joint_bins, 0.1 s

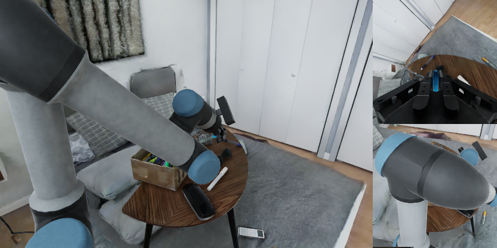R joints -205 -83 131 -183 -71 34, 590 -40 206, 75 1 -66, -51 -63 -59, 12. Camera -48 -365 599, 71 55 -45, 59 -81 -6

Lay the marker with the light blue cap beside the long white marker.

129 134 120 143 123 112 0
